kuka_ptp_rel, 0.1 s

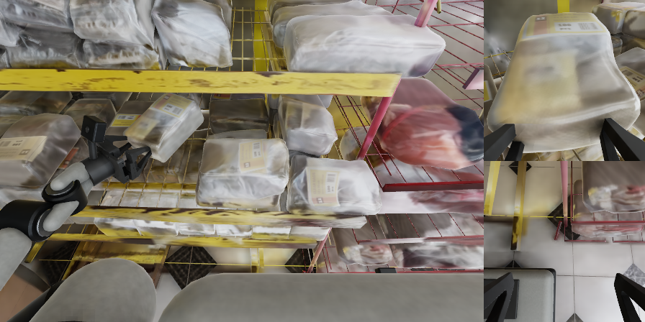R joints 59 67 5 -127 45 7 19, 236 -281 -216, 62 0 -79, 1 -100 0, 89. L joints 44 67 42 -128 62 2 -31, 484 303 115, 82 -55 -15, -56 -83 -1, 60. Torso joints 644. Base. Camera 64 61 505, 69 0 -73, 0 -100 0

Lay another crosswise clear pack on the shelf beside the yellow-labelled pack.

L: PTP_REL {A1 2.58, A2 -1.90, A3 2.72, A4 -1.32, A5 0.02, A6 1.21, A7 1.18}
L: GRIP(19.6)
